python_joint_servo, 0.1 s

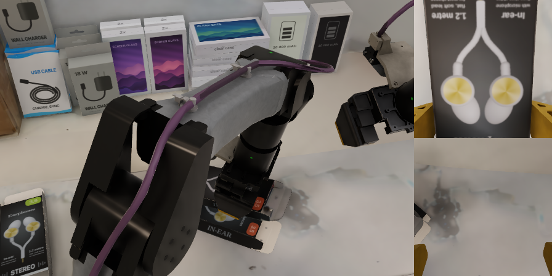R joints -13 67 67 -62 -6 -12, 270 -273 216, 47 -1 -88, 1 -100 2, 92. L joints -49 131 116 -78 -9 -101, 306 -79 83, 9 14 -99, 79 -61 -1, 71. Camera -77 76 620, 68 -18 -71, -25 -97 0
right.servo_j([-0.221, 1.173, 1.174, -1.085, -0.097, -0.212])
right.gripper.move(0.092)
left.servo_j([-0.857, 2.279, 2.021, -1.354, -0.164, -1.764])
left.gripper.move(0.071)

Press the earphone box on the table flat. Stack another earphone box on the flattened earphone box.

right.gripper.move(0.093)
left.servo_j([-0.855, 2.289, 1.991, -1.409, -0.179, -1.747])
left.gripper.move(0.069)
